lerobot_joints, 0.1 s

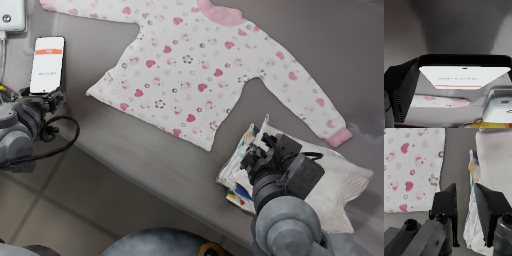R joints -21 56 -43 128 112 -3 79, 367 37 154, 47 31 -83, 1 -94 -35, 17. L joints -34 16 117 -118 82 2 36, 285 520 40, 51 30 -80, -51 86 0, 70. Camera 152 65 1149, 19 10 -98, 47 -88 0
{"right_j1.pos": -20.5, "right_j2.pos": 56.3, "right_j3.pos": -43.3, "right_j4.pos": 127.5, "right_j5.pos": 111.9, "right_j6.pos": -3.4, "right_j7.pos": 79.2, "right_grip.pos": 18, "left_j1.pos": -34.2, "left_j2.pos": 16.3, "left_j3.pos": 117.1, "left_j4.pos": -118.2, "left_j5.pos": 81.8, "left_j6.pos": 1.5, "left_j7.pos": 36.4, "left_grip.pos": 71}

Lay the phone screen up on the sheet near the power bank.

{"right_j1.pos": -20.5, "right_j2.pos": 56.3, "right_j3.pos": -43.3, "right_j4.pos": 127.5, "right_j5.pos": 111.9, "right_j6.pos": -3.4, "right_j7.pos": 79.2, "right_grip.pos": 18, "left_j1.pos": -33.3, "left_j2.pos": 13.1, "left_j3.pos": 114.8, "left_j4.pos": -115.4, "left_j5.pos": 75.4, "left_j6.pos": -3.0, "left_j7.pos": 35.2, "left_grip.pos": 65}
